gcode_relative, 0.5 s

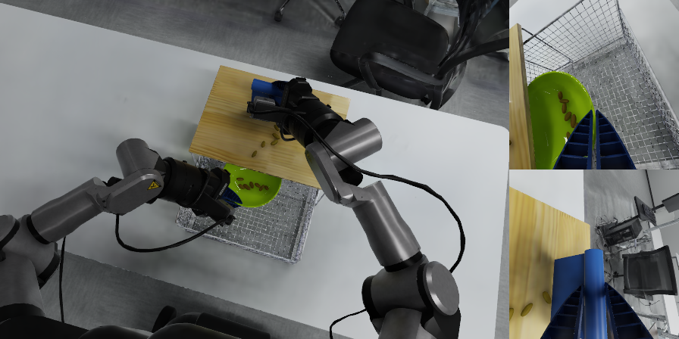R 618 38 282, 59 57 -57, 70 -1 71, 26. L 363 65 162, 11 -64 -76, -89 28 -36, 3. Camera 185 -32 1054, 29 8 -95, 27 -96 0

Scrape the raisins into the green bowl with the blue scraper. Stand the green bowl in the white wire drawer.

T1 G91 G1 X-51.4 Y1.6 Z-1.2 A0.1 B4.6 C0.1 S0.0
T2 G91 G1 X0.4 Y-4.3 Z0.0 A-0.1 B-0.2 C-0.8 S0.0
